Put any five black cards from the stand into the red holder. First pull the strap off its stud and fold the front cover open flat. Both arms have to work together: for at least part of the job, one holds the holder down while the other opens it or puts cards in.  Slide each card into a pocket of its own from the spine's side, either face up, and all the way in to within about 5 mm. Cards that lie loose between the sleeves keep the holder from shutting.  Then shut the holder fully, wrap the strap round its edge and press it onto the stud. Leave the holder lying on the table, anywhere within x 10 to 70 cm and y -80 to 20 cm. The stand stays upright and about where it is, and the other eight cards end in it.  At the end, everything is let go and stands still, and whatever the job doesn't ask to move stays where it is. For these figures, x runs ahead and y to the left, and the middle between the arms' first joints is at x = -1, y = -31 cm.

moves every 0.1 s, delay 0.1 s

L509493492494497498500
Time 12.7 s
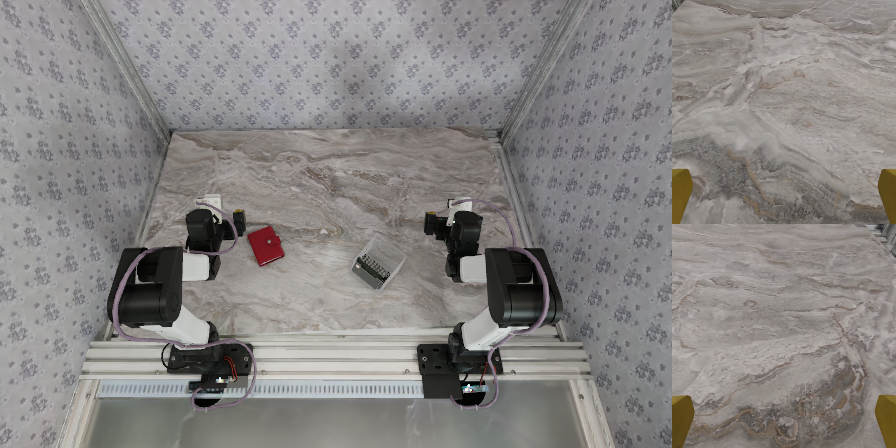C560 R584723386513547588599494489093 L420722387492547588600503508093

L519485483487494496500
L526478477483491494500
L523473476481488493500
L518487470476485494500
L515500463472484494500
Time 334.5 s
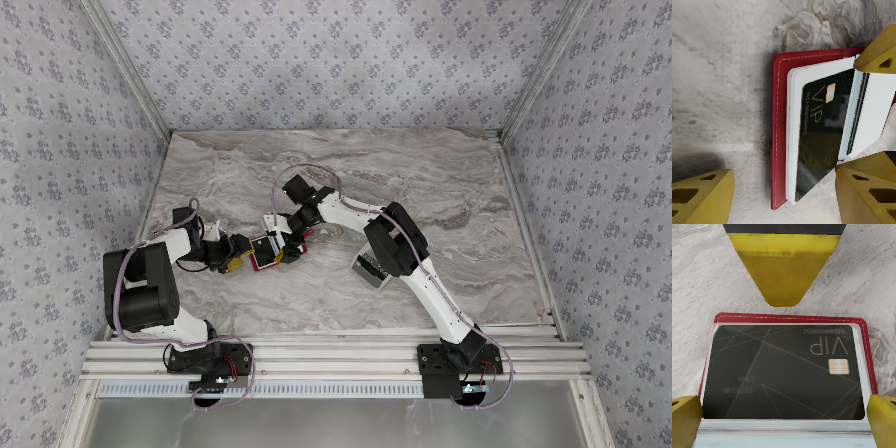C560 R456733364428561468460501591084 L442731357562574524567433532050

R507493502499502503500 L509478511505501499500
R507492502499502502500 L506480510504499499500
R507492502498502505500 L503481511505499499500
R507492502497502508500 L501482511505499499500
R508491502495502512500 L500482510505499499500
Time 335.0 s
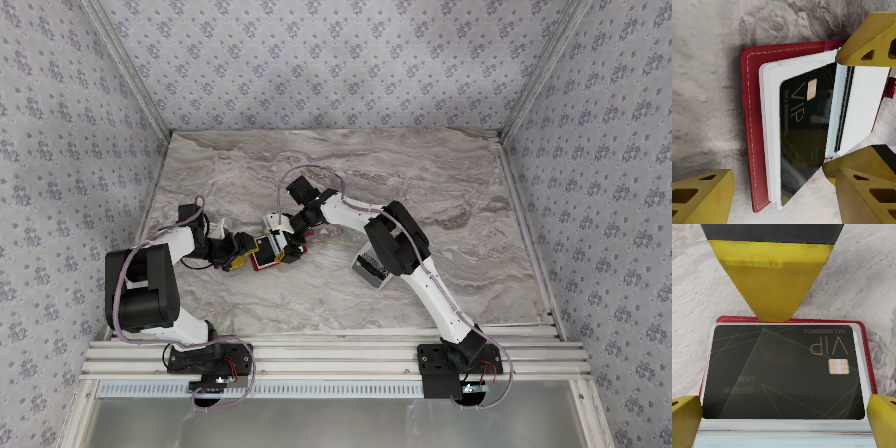C560 R456732364423554465459501591084 L445730358563574523567433531050

R508491502495502513500 L500482510505500499500
R507491502494502514500 L500482510505500499500
R507491502494502514500 L500482510506500499500
R506491502496502510500 L500484508505500499500
R505491502498502505500 L501490503
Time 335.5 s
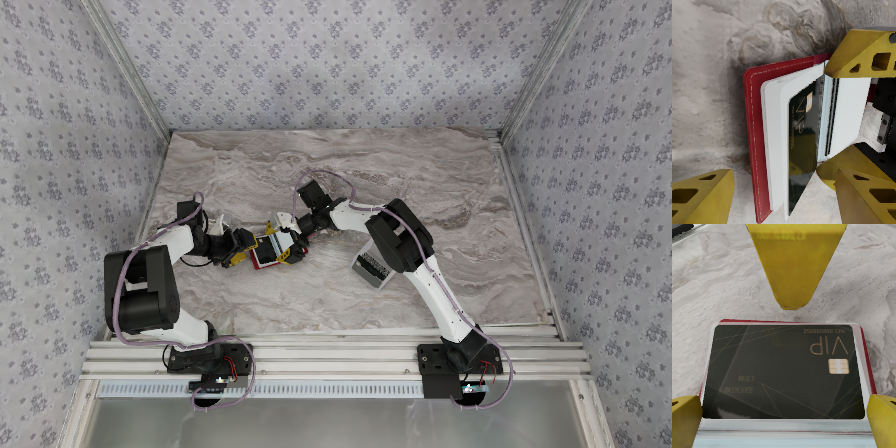C560 R457732364415538463460500592084 L445727360562574526568432529050

R504492502 L502496500
R503493501 L502499498
R504494501 L502499498
R504494501
R504494500
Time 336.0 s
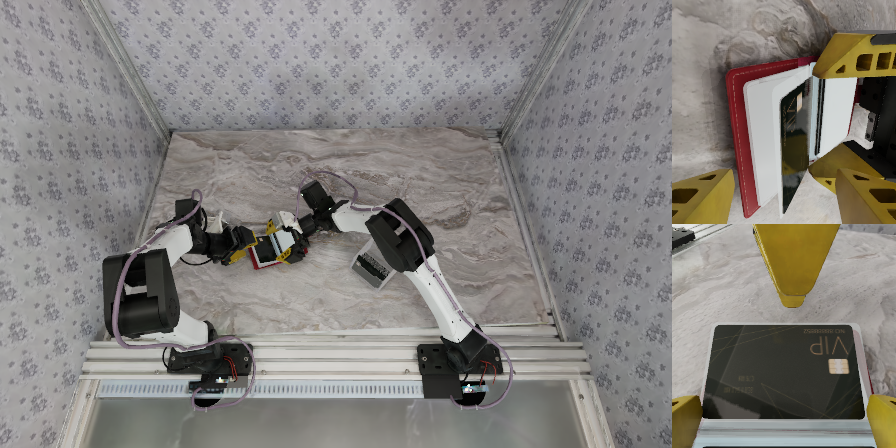C560 R458732364414534463461501592084 L445725360563573527567431528050

R503494501
R502494501
R501495502
R500497501
hold
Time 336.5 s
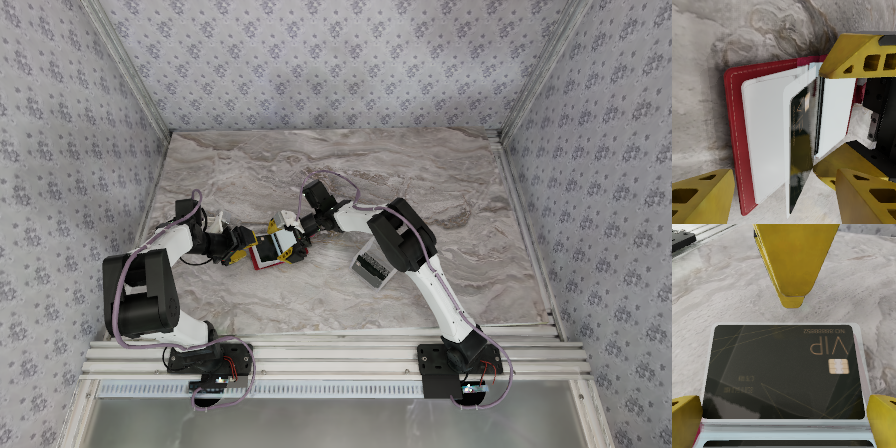C560 R459730365413534463461500592084 L445725360564572527567431528050

hold
hold
hold
L508502502
L514502504
L518503505
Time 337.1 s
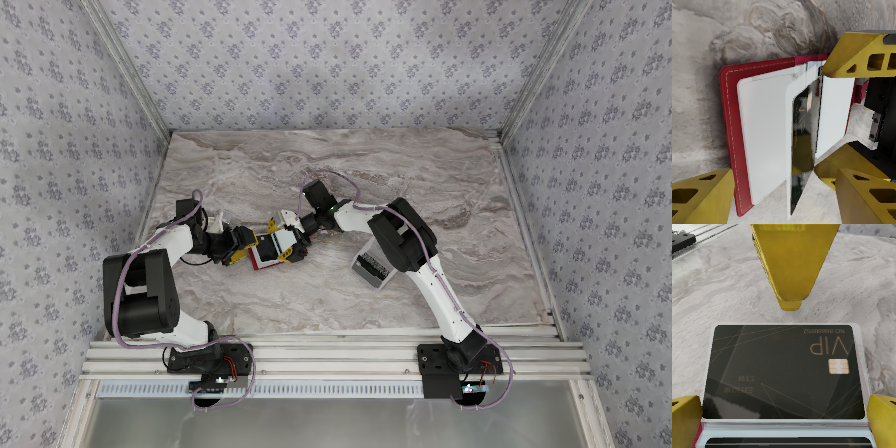C560 R459730365413534464461501592084 L447725360564572525567431528050

L515504507
L510505508501498502500
L507506508501497503500
L505507507501497503500
L504507507501498503500
